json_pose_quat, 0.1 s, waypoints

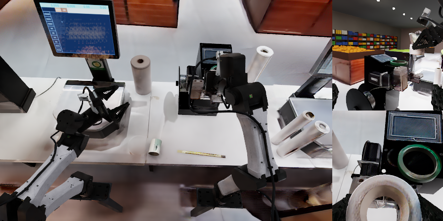R 354 -214 487, 83 7 -56, 9 -100 1, 59. L 263 131 454, 55 -78 30, -82 -58 1, 94. Camera -153 -41 1000, 55 0 -83, 5 -100 3
{"right": {"position": [0.354, -0.214, 0.487], "rotation": [0.018, -0.882, -0.040, -0.469], "gripper": 0.059}, "left": {"position": [0.263, 0.131, 0.454], "rotation": [0.372, 0.527, -0.269, 0.715], "gripper": 0.094}}

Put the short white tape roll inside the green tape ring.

{"right": {"position": [0.359, -0.233, 0.483], "rotation": [0.029, -0.883, -0.072, -0.463], "gripper": 0.040}, "left": {"position": [0.263, 0.132, 0.453], "rotation": [0.372, 0.528, -0.269, 0.714]}}
